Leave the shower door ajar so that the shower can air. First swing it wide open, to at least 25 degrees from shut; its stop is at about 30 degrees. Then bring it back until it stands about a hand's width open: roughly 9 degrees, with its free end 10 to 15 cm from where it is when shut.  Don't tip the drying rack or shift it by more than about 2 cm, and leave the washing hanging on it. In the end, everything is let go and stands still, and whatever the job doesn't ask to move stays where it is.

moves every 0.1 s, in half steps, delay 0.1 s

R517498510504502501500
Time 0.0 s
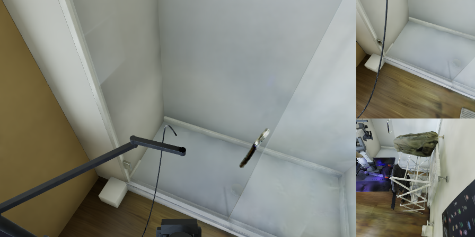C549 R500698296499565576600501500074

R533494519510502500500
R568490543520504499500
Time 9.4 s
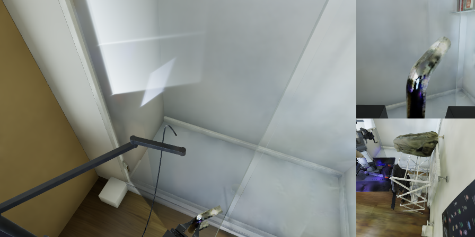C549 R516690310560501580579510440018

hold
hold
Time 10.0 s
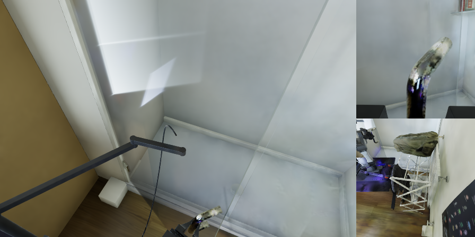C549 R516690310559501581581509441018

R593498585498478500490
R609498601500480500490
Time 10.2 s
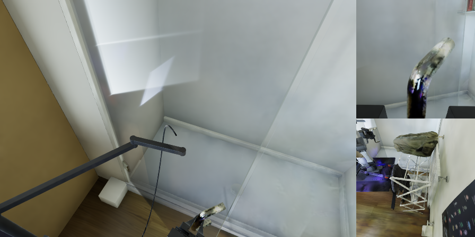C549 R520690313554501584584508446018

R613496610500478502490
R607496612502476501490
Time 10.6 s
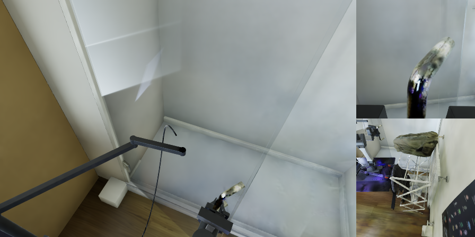C549 R537691328545503589589508455018

R586496607504478501490
R578496602504478501490
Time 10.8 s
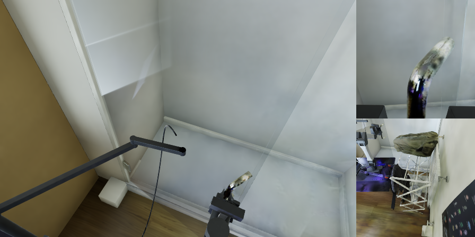C549 R544691336539504592592508461018

R564496579505484503490
R548496560505488503490
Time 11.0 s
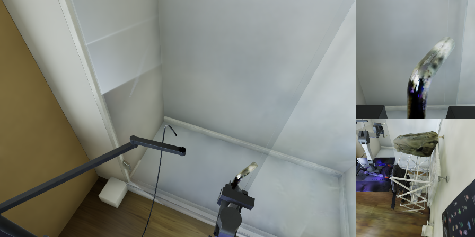C549 R550691344534504594594508466018

R529498534505494503490
R517498519
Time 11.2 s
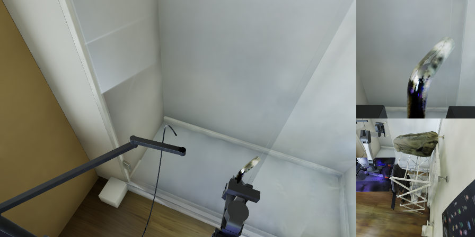C549 R553691347531503595595508468018

R513498513
R513498513
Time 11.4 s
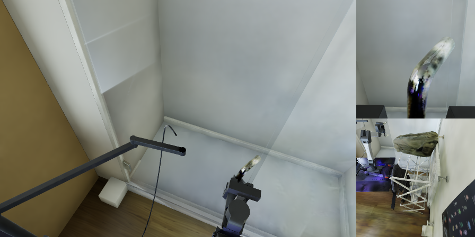C549 R553691348531503595595508469018

R513498513
R513498513
R511498512
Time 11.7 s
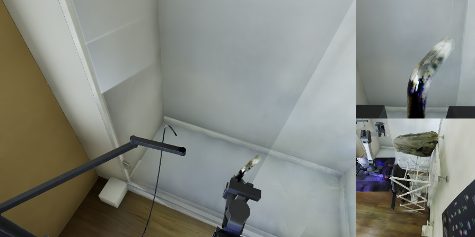C549 R554691348531504595595508469018

R511498510
R507498504
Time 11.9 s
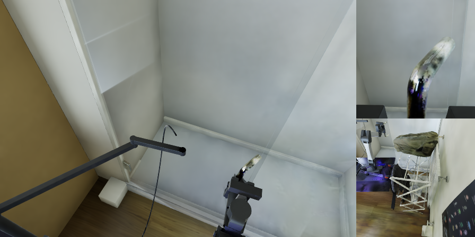C549 R554691349530503595595508470018

R505498503
R504498501
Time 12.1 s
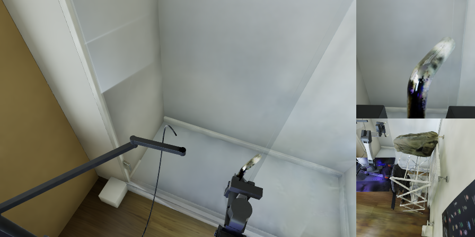C549 R554691349529503596595508471018

R504498501
R504498501
R504498501
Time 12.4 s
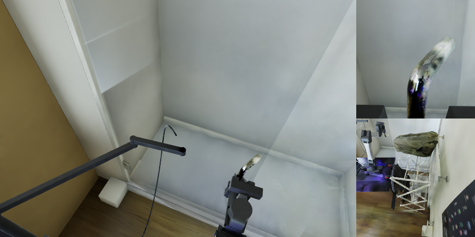C549 R555691349529503596595508471018

hold
hold
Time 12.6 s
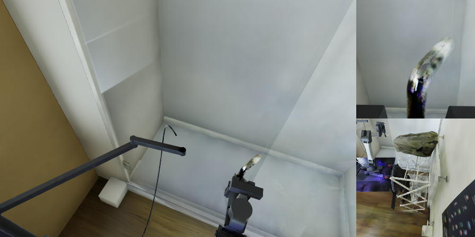C549 R555691349529503596595509471018

hold
R502498500500504500526
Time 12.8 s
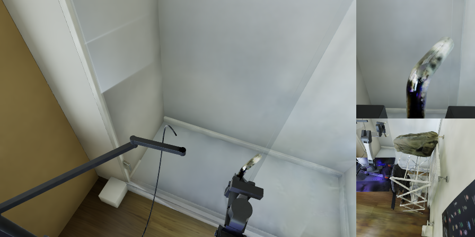C549 R555691350529503596595510471018

R502500500500504500526
R502500500500502500525
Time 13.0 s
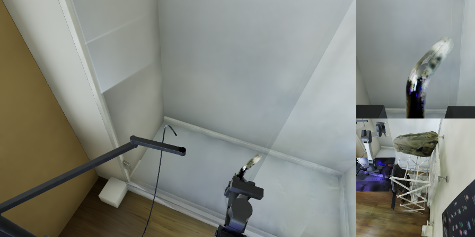C549 R554691350529502596595510471029

R505498495500504500505
R510496491
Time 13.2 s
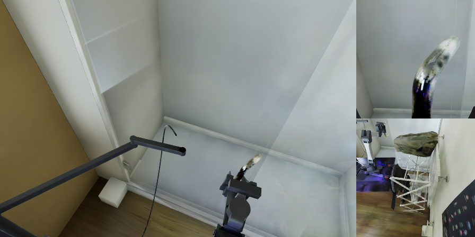C549 R553691351528502596595510472045

R510496491
R510496491
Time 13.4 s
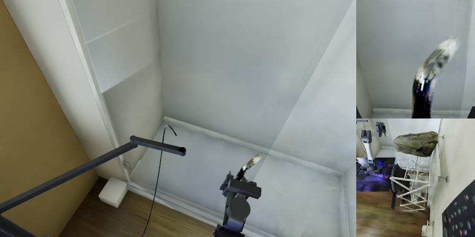C549 R553691351529502596595509471044

R506496492
R496498476498500500529
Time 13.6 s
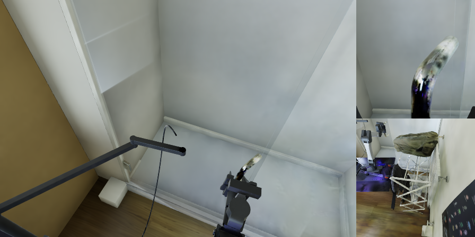C549 R554691351529502596595509471044

R488498458498500500529
R475498413498500500519
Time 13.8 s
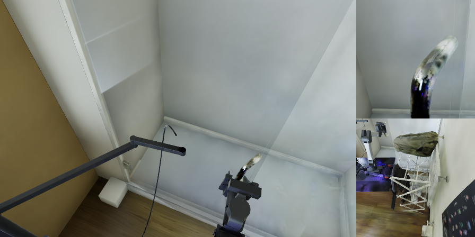C549 R553692350530503596595509470065

R464488379
R461474365506500499500
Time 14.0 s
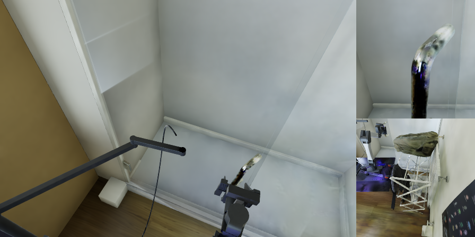C549 R551695343530506595595510470074

R460464370509498496500
R468468403509498496500
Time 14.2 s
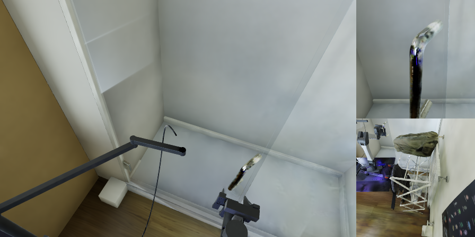C549 R549693331531506595594510468074

R472484428506496499500
R483498463
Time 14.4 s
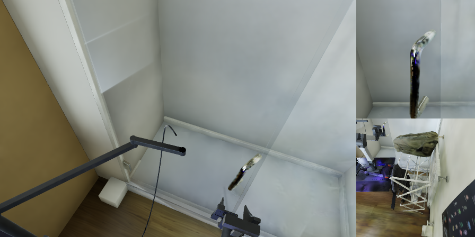C549 R547689323532502595594509468074

R488512482
R492512492
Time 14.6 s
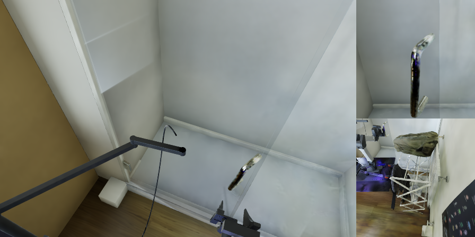C549 R546689321532501595594509468074

R492510494
R492510494
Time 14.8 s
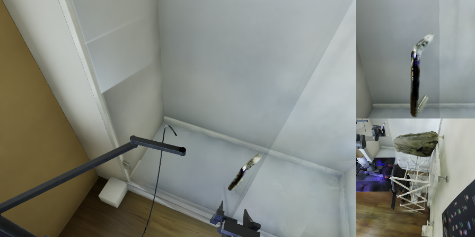C549 R546689321532501595594509468074

R492510494
R494508493
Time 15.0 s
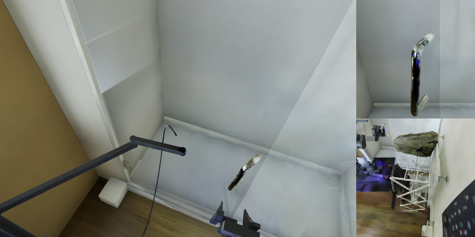C549 R545689321531502595595509469074

R495502495
R497496497
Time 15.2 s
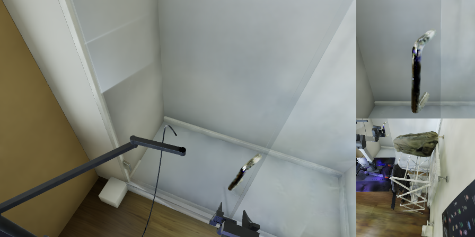C549 R545690320530503595595510470074

R498496499
hold
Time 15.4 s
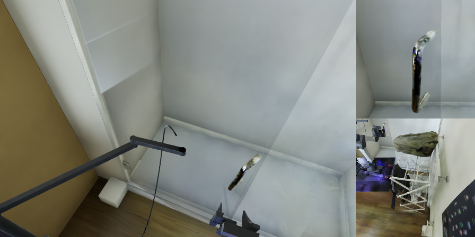C549 R545690320530502595595509470074

hold
hold
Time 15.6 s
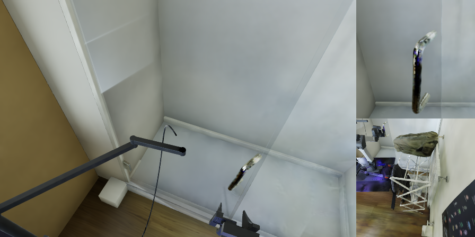C549 R545690320530502595595509470074

hold
hold
